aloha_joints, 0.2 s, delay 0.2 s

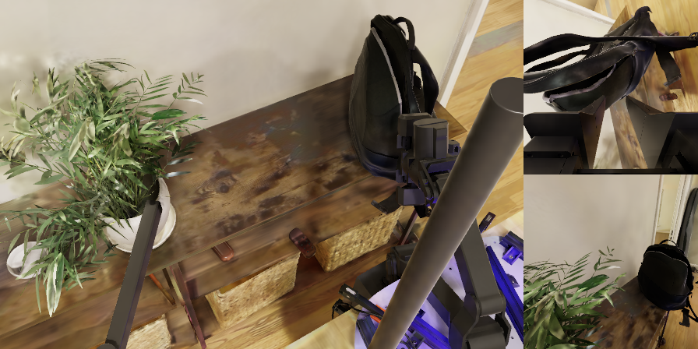R joints -18 32 51 -54 8 93, 186 -86 245, 72 -39 -58, -53 23 -82, 30. Camera -234 492 1060, 51 -28 -81, -49 -87 -1
[-0.320, 0.561, 0.889, -0.949, 0.140, 1.628, 0.35]

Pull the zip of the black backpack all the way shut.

[-0.491, 0.519, 0.760, -0.880, 0.095, 2.195, 0.35]
